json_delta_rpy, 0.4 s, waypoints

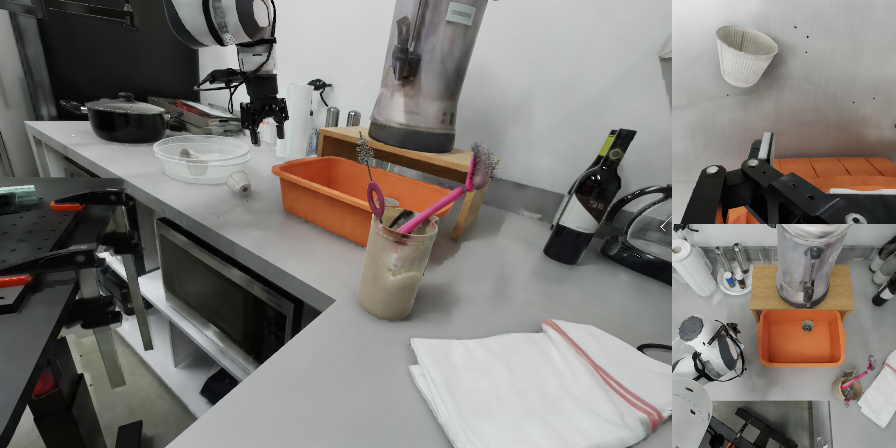R 513 274 136, 17 -3 -98, 82 56 13, 89. Camera 318 -512 299, 43 80 -42, 90 -41 14

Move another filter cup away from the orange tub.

{"arm": {"position": {"x": -68.8, "y": 0.1, "z": -38.3}, "rotation": {"roll": 1.3, "pitch": 8.8, "yaw": -12.9}}}
